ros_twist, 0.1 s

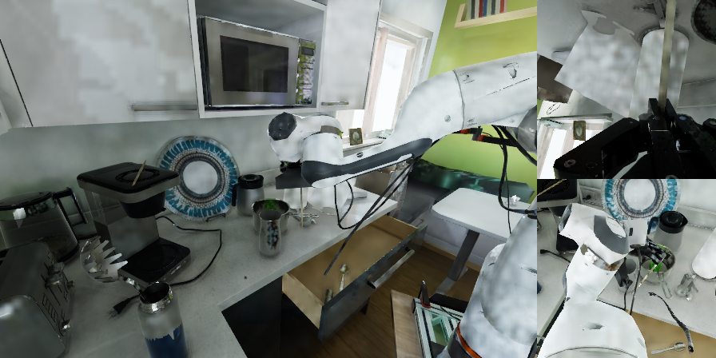R 543 -214 294, 8 -79 -61, 96 22 -17, 6. Camera 321 528 565, 41 -84 -36, -90 -44 1

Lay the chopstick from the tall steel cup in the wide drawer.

twist: {linear: {x: -0.086, y: -0.079, z: -0.074}, angular: {x: 0.24, y: -0.05, z: -0.09}}
gripper: {position: 0.000}
